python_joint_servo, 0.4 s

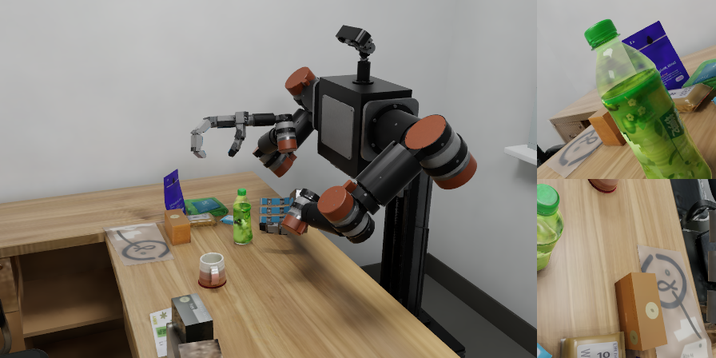R joints 138 -98 19 104 -44 -92 -102, 454 -159 315, 14 36 -92, -85 53 8, 69, tips -100 -56 142, -119 -140 144, -91 -156 141, -64 -172 138. L joints -138 -93 -4 70 -93 -33 -30, 338 -41 100, 95 -30 0, -30 -95 0, 113, tips -104 46 145, -139 178 140, -110 194 139, -80 208 137. Camera 936 1681 914, -32 -88 -34, -94 34 0
right.servo_j([2.412, -1.712, 0.334, 1.823, -0.759, -1.607, -1.785])
right.gripper.move(0.069)
right.move_thumb(-0.100, -0.056, 0.142)
right.move_index(-0.119, -0.140, 0.144)
right.move_middle(-0.091, -0.156, 0.141)
right.move_ring(-0.064, -0.172, 0.138)
left.servo_j([-2.404, -1.615, -0.077, 1.226, -1.620, -0.579, -0.531])
left.gripper.move(0.113)
left.move_thumb(-0.104, 0.046, 0.145)
left.move_index(-0.139, 0.178, 0.140)
left.move_middle(-0.110, 0.194, 0.139)
left.move_ring(-0.080, 0.208, 0.137)

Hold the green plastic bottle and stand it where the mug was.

right.servo_j([2.586, -1.805, 0.074, 1.779, -0.467, -1.720, -1.869])
right.gripper.move(0.070)
left.gripper.move(0.116)
left.move_middle(-0.109, 0.193, 0.139)
